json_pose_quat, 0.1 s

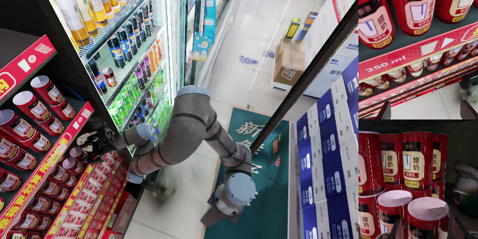R 628 16 1169, 56 81 -17, 82 -57 0, 66. L 368 364 1355, 48 1 -88, 1 -100 0, 88. Camera 76 3 1936, 35 -44 -83, -78 -63 0
{"right": {"position": [0.628, 0.016, 1.169], "rotation": [0.298, -0.677, -0.354, -0.572], "gripper": 0.066}, "left": {"position": [0.368, 0.364, 1.355], "rotation": [0.003, -0.969, -0.003, -0.249], "gripper": 0.088}}

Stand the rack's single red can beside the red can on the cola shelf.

{"right": {"rotation": [0.299, -0.676, -0.354, -0.572], "gripper": 0.027}}
